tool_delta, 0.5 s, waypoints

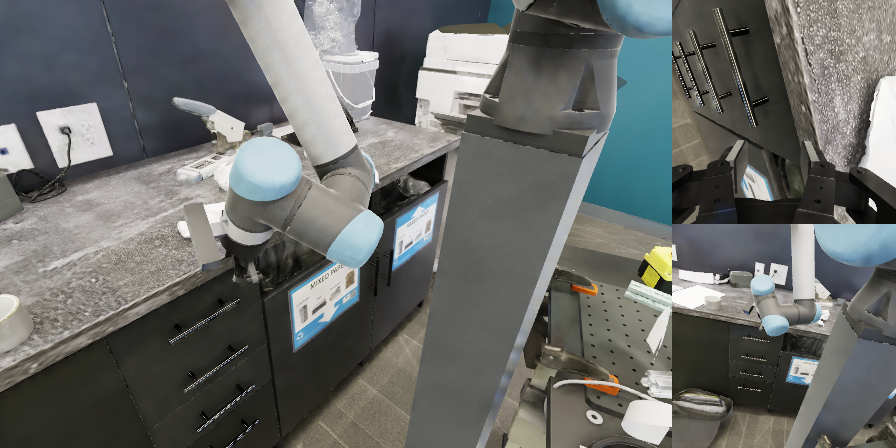R -177 394 515, -35 82 45, -40 -57 72, 40. Camera 422, 0 52 85, 100 0 0

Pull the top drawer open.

R540436560474516470501
